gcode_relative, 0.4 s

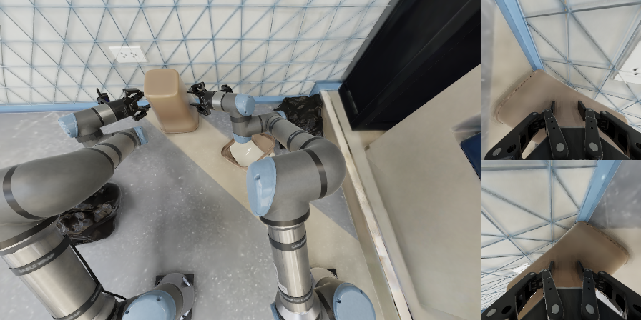R 778 229 164, 48 77 -41, -52 -12 -84, 52. L 772 414 164, 69 -63 -35, 38 -10 92, 53. Camera 179 39 823, 40 -3 -92, -3 -100 2

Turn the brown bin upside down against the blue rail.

T1 G91 G1 X-1.3 Y-13.9 Z2.5 A0.0 B0.0 C0.0 S52.6
T2 G91 G1 X-1.0 Y13.0 Z3.9 A0.0 B0.0 C0.0 S52.6
